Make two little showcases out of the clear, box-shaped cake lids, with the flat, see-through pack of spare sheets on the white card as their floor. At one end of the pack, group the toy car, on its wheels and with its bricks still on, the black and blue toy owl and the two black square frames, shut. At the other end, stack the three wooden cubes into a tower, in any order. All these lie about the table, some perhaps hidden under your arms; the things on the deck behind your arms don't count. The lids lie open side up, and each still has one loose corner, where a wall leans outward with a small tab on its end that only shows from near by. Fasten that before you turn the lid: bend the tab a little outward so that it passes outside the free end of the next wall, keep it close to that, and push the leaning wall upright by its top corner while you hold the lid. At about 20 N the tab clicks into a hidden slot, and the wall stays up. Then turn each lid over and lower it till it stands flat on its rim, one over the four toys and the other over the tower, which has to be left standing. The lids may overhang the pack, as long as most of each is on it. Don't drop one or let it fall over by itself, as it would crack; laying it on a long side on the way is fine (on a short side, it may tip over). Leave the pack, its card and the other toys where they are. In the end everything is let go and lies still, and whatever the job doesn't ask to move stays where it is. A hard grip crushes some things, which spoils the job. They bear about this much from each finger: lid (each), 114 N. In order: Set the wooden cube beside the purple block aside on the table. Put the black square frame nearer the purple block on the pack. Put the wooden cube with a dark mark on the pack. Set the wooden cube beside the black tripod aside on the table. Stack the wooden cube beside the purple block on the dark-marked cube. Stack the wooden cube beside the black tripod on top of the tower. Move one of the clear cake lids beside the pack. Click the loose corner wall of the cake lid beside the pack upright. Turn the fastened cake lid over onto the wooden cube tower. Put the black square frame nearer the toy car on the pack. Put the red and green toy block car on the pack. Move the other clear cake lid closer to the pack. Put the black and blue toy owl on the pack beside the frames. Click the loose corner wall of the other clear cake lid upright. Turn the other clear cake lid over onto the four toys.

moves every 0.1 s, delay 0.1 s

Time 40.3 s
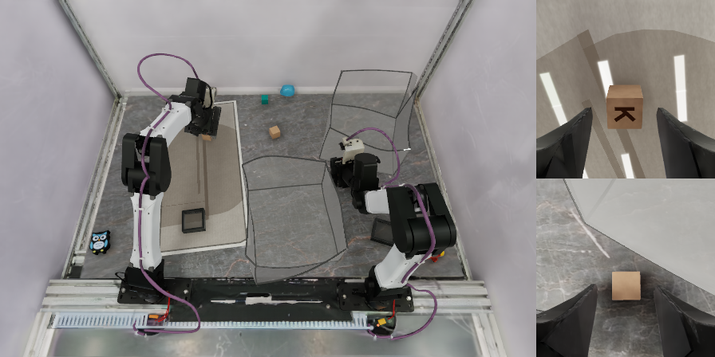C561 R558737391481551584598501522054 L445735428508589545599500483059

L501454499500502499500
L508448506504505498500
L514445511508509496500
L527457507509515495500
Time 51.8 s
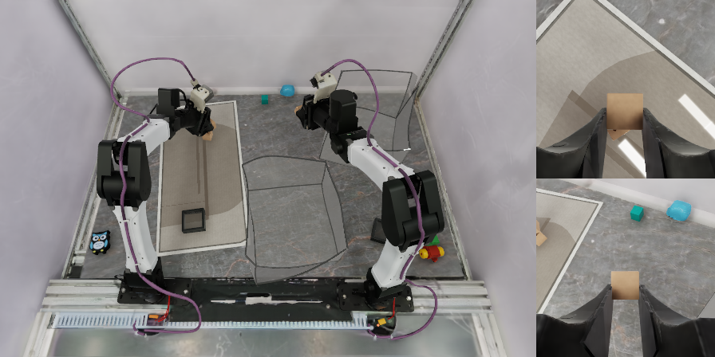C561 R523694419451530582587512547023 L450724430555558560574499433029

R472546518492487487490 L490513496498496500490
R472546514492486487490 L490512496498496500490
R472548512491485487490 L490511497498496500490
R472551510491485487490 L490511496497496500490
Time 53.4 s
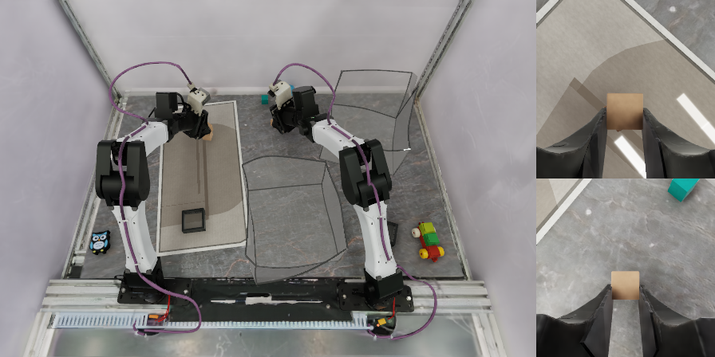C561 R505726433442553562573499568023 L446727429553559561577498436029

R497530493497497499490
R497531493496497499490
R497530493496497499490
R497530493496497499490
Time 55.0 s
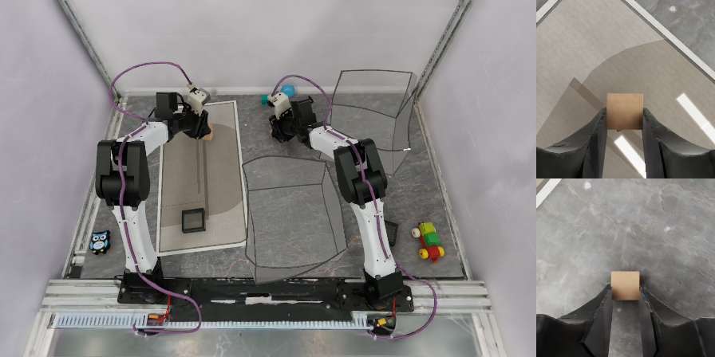C561 R505737431442556558571501570023 L446727429553559561577498436029

R500495501
R500496501
R500496501
R500496501
R500496501
R500496501
R501496501
R500496501
R501496501
R500496501
R500496500
R500496501
R500496501
R500497500
R501497499499500500531 L500501497499501500526
R502497497498500499531 L500501495497500500526
R502490496497500499528 L500493493496500500524
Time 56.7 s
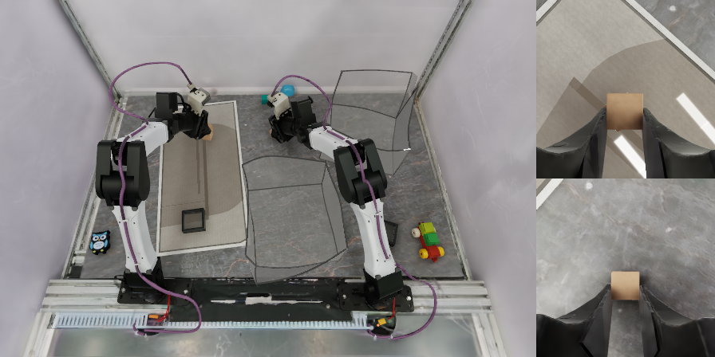C561 R504737431441556558571501570038 L446727429553560561577497436040

R502483495497500499500 L500484493496501500500
R502469497 L499468497
R500454502500501501500 L499452501501500500500
R500441502501504503500 L503443504504499501500
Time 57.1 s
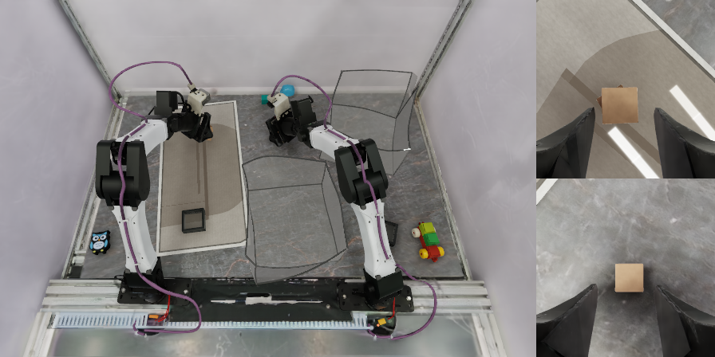C561 R505736429442559556571503570053 L446727427553563557577494436054

R502437500501507505500 L505439505505497501500
R507446485497509506500 L517449503504498502500
R511455475495512506500 L528461502503498503500
R514468467492512505500 L537475498501499503500
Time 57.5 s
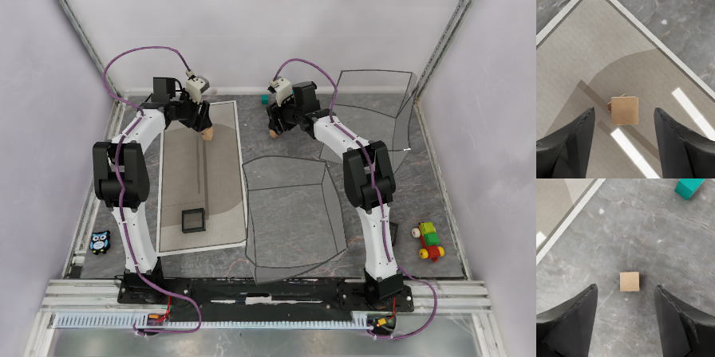C561 R505718429442555560573504568053 L448716430552563558577496436054

R516478462490513504500 L540486496499499503500
R516483462490514504500 L538491498498498503500
R518487461489514504500 L536495501498497503500
R519486461490515503500 L537501502497497503500
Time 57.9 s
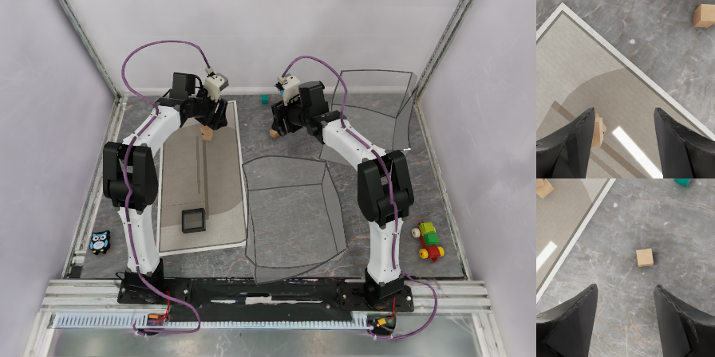C561 R509707416445555563580512559053 L464712428552565556575498433054

R519484462491515503500 L538508500496498504500
R520485462491515502500 L538510499495498504500
R521487461492515501500 L538507500496498504500
R523489461492515500500 L539504501497498503500
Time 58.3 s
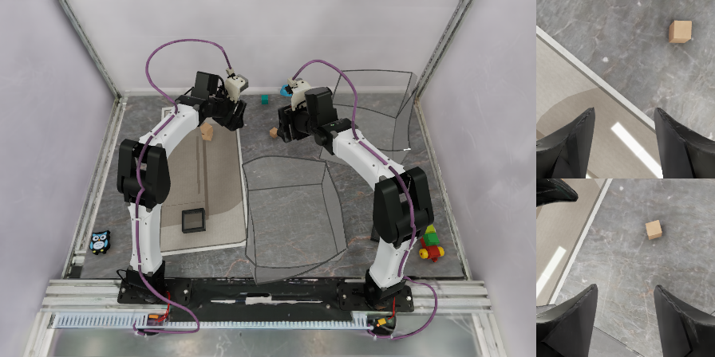C561 R513700405450556566585517551053 L475715427551568552573498432054

R524492461492515498500 L539503501497498503500
R525493461493515496500 L538504502498498503500
R526495461494515494500 L536504503498498503500
R528498460495515493500 L535505503499498502500
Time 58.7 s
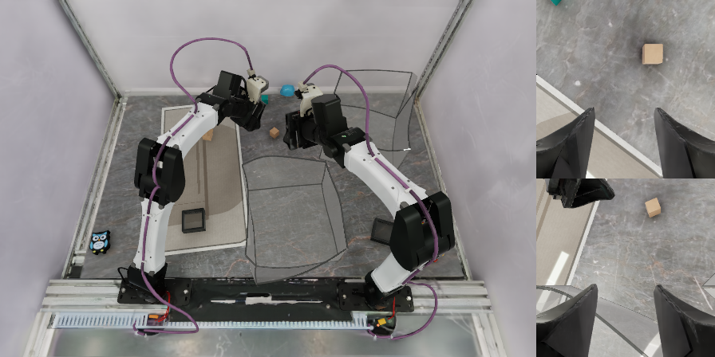C561 R518692393456557570589518542053 L489717427551570550571498430054

R523504472495512494500 L523503502499497502500
R525507472495512493500 L516506502499497502500
R526509471495512492500 L512508504499497502500
R530511463494513490500 L513510507
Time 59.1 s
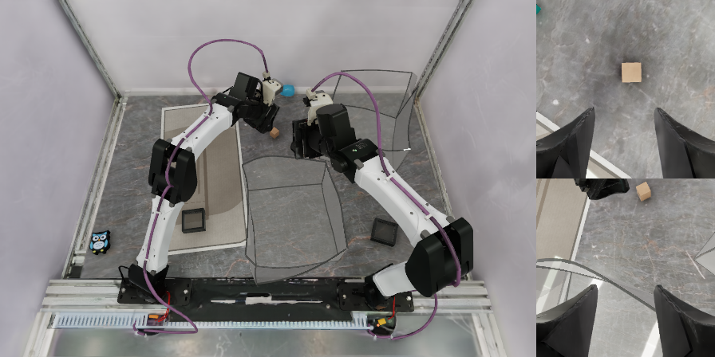C561 R523688383464558573593515534053 L498719427550572548570498429054

R524509471495510492500 L511508505
R527507472496511492500 L507504501
R529511471495512492500 L503497501
R531515465493513490500 L501492503
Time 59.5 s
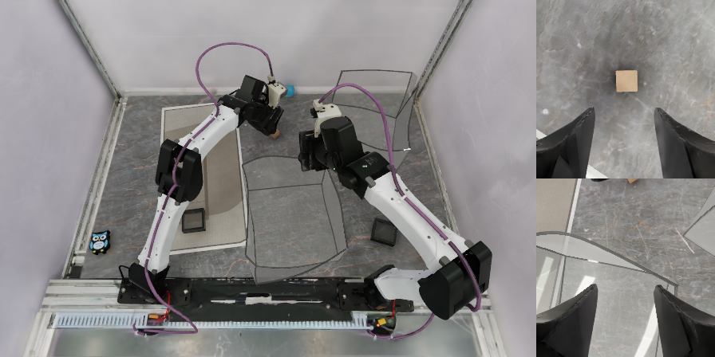C561 R529686372472560575596510527053 L501724428549573547571498429054

R533513461493513491500 L501492504502498500500
R536511461494514491500 L501492504
R537514463494514491500 L501493503
R536516466493514491500 L501498501
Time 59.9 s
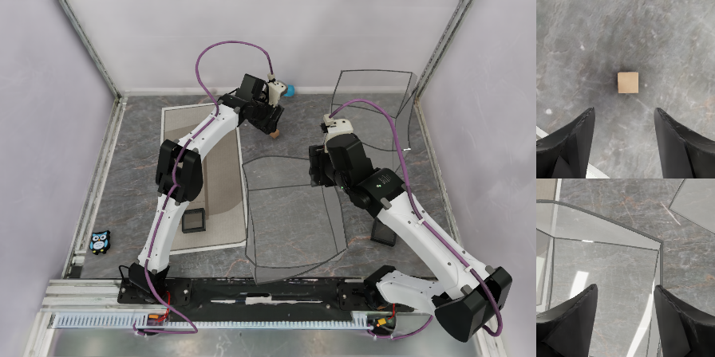C561 R534685361479561576597507521053 L501722429549573549571499430054

R533516471493513492500
R530517475493513492500
R526517479494511493500
R520516486495509493500
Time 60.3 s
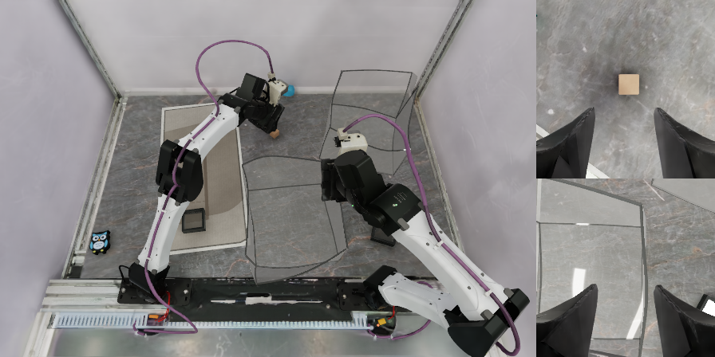C561 R541685351485563577599506514053 L501721429548572549572500431054

R518517490495508493500
R515518493495508493500
R514519493495507493500
R513517493496507494500
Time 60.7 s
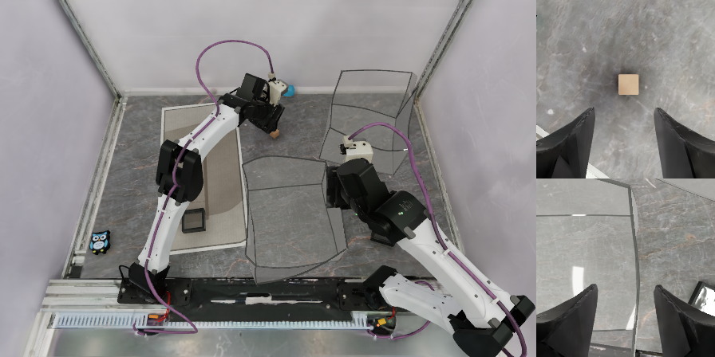C561 R544687347489564576599504511053 L501721429548572549572500430054

R513516494496506494500
R513515495497506494500
R513515495496506494500
R511514497496506494500
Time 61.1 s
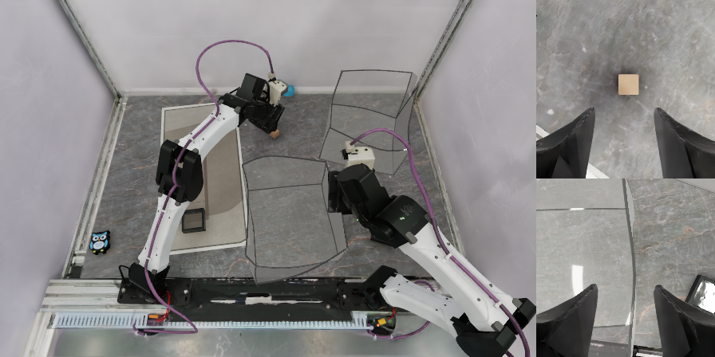C561 R545689345491565576600504509053 L501721429548572549572500430054

R510512498497505494500
R509511500497505494500
R509510500497505494500
R508509501497505495500
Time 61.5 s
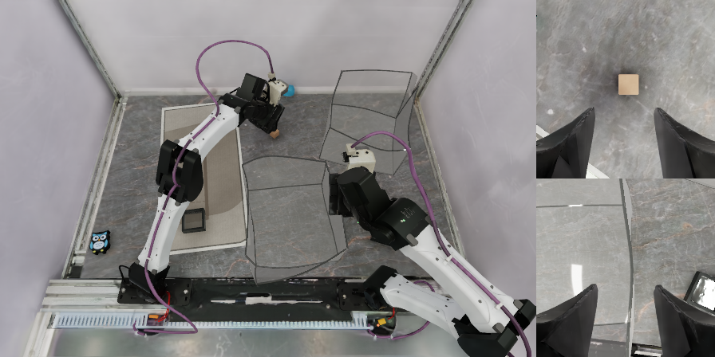C561 R546690344491565575600504508053 L501721429548572549572500430054

R508509501497505495500
R506508501497504495500
R505507501498503496500
R503504501
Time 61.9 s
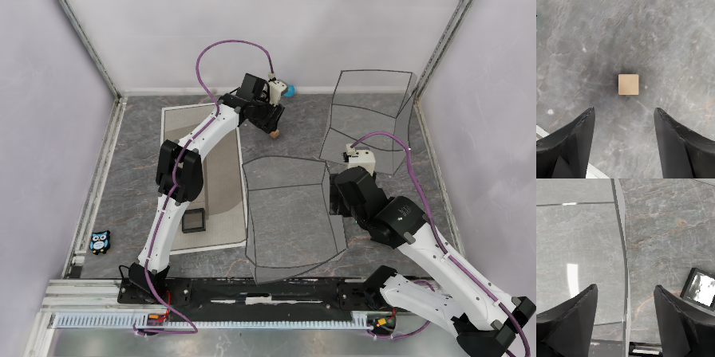C561 R548691344496567574600500505053 L501721429548572549572500430054

hold
hold
hold
hold
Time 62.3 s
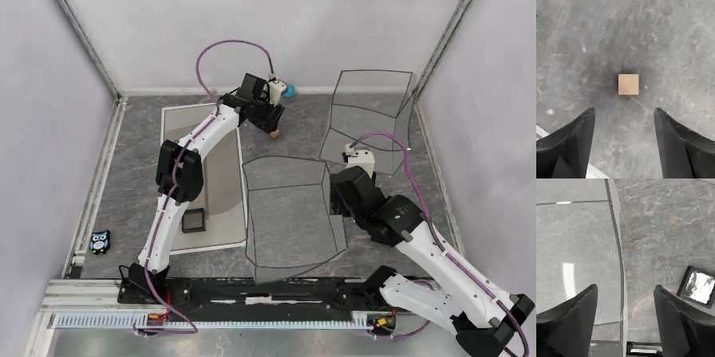C561 R548692344498567574600499503053 L501722429548573549572500430054

L504512502500499499500
L508521505
L510523506
L511523507
L510517507
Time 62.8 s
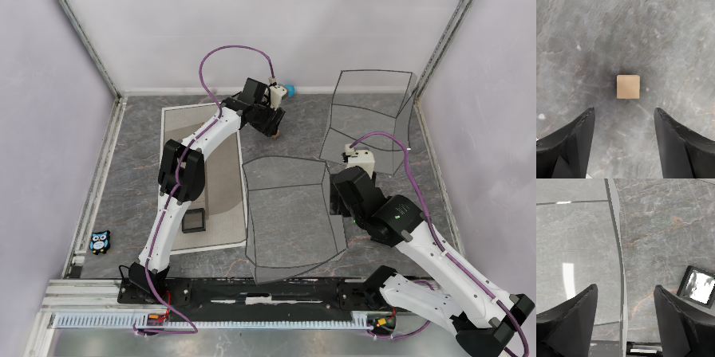C561 R548692344498567574600499503053 L502728429547574548572499431054

L509510508503498498500
L507504507504498498500
L506504507503498499500
L505504506503499499500
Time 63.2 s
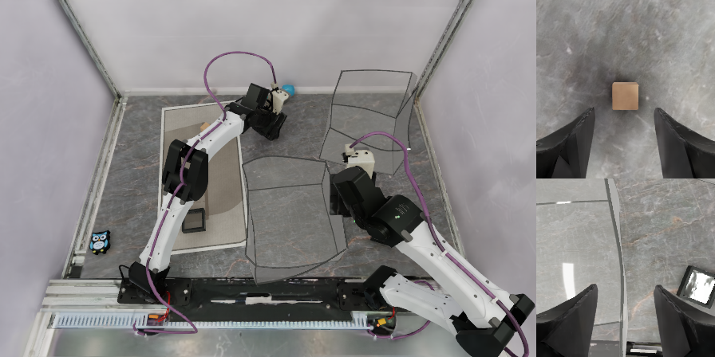C561 R548692344498567574600499503053 L503733429548574548572498431054

L506503507
L506503507503499499500
L506503507
L506504506
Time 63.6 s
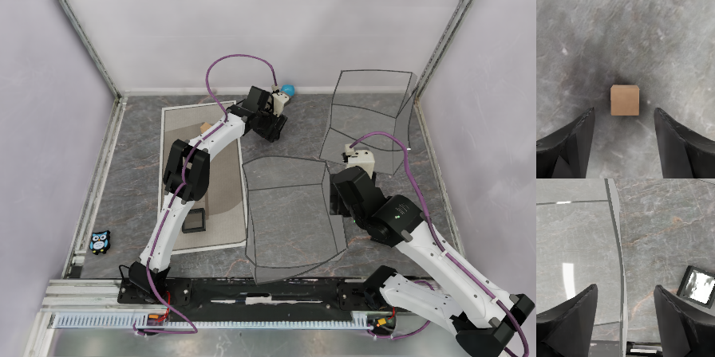C561 R548692344498567574600499503053 L504736430548574548572498431054

L505500506
L505496506503499499500
L504493506503499499500
L504493506503499499500
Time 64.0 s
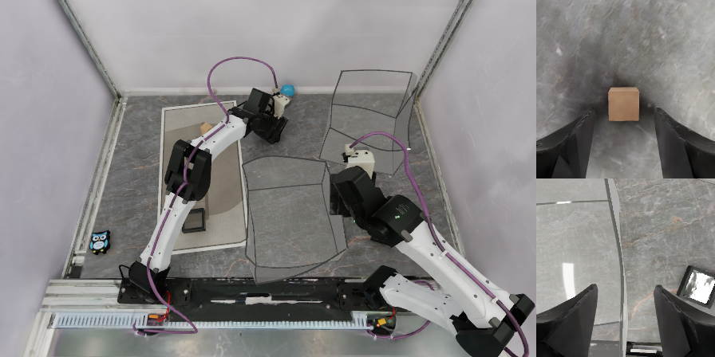C561 R548692344498567574600499503053 L504739430547574547572498431054

L504493506503499499500
L504492506503499499500
L504492506503499499500
L504492506503499499500
L503493505
L502494503
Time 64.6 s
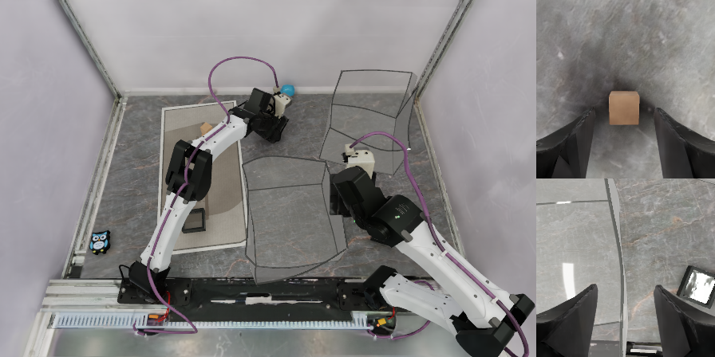C561 R548692344498567574600499503053 L505738431547574549572499431054

L500497501
hold
hold
hold
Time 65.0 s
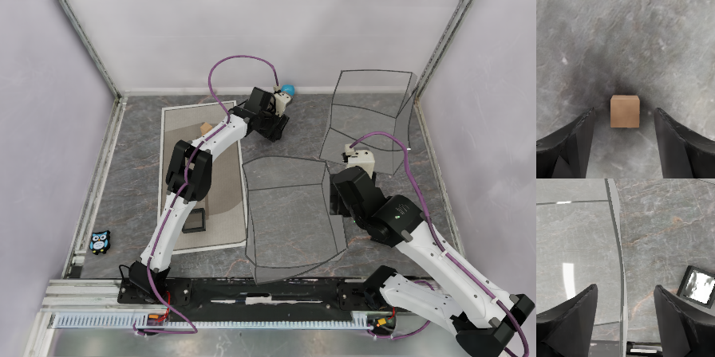C561 R548692344498567574600499504053 L505737432548573550573500431054

R496510502501499501500 L499500499499500500460
R494520504502499502500 L499500499499500500460
R494529503 L499500499499500500460
R495529503 L499501498499500500477
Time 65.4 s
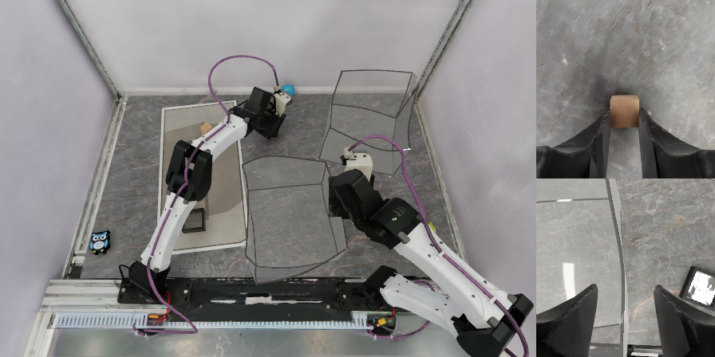C561 R548697344498568574600499504053 L505737432548572550573500431023

R496526502501499501500 L497502495497500501477
R497526502 L496503493496500502477
R497516502 L496492493496500502490
R497507502 L496481493496500502490
